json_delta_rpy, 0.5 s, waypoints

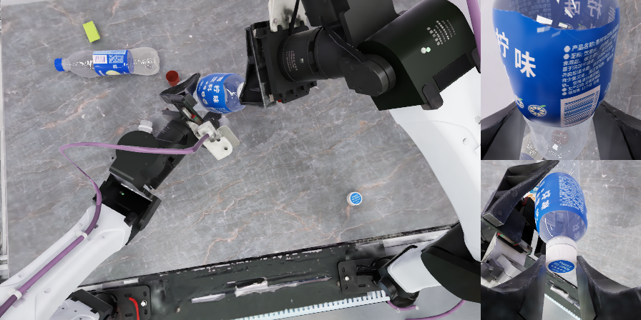R 339 -39 287, 32 56 -77, 36 -82 -45, 29. L 383 33 186, 71 -69 -11, -58 -49 -65, 62. Camera 157 11 741, 17 -4 -98, -11 -99 2

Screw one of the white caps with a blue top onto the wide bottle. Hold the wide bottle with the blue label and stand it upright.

{"right": {"position": {"x": 4.2, "y": 2.1, "z": -6.6}, "rotation": {"roll": 7.2, "pitch": 33.6, "yaw": -37.8}, "grip": 0.00}, "left": {"position": {"x": 2.7, "y": 2.1, "z": 3.1}, "rotation": {"roll": -0.4, "pitch": -0.4, "yaw": 0.8}, "grip": 0.26}}
